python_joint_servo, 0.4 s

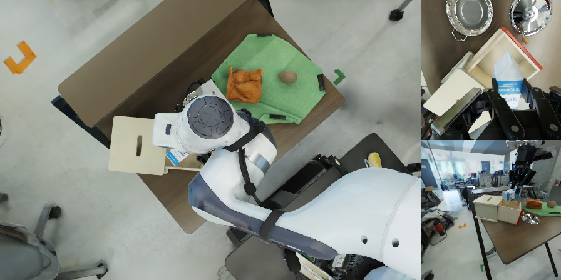R joints -11 31 27 -106 -8 139 -74, 640 185 167, 5 16 -99, -100 -4 -6, 39. Camera 564 174 1003, 6 -5 -100, -61 -80 0
arm.servo_j([-0.185, 0.534, 0.465, -1.850, -0.146, 2.426, -1.298])
arm.gripper.move(0.039)

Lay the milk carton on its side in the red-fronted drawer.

arm.servo_j([-0.147, 0.619, 0.423, -1.820, -0.191, 2.469, -1.283])
arm.gripper.move(0.000)
